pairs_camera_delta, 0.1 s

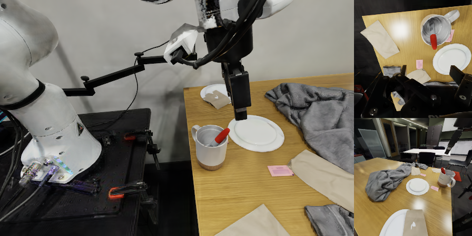R 127 -24 370, 28 78 56, 8 -60 79, 88. Camera 459, -9 -77 -63

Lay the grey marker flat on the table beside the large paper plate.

position x=-5 y=+26 z=+57 rotation rx=+2.2 ry=+1.6 rz=-0.7
